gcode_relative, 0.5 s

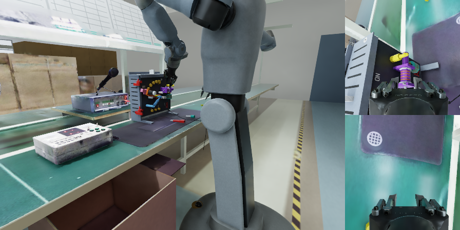R 395 -569 88, 36 13 -93, 92 12 37, 42. L 445 -144 217, 55 -48 -69, -79 -3 -61, 34. Camera -273 801 309, 57 -79 -24, -81 -59 0

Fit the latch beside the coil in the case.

T1 G91 G1 X-7.3 Y-49.5 Z-12.4 A-3.5 B11.8 C-3.8 S47.2
T2 G91 G1 X0.0 Y0.0 Z0.0 A0.0 B0.0 C0.0 S34.7
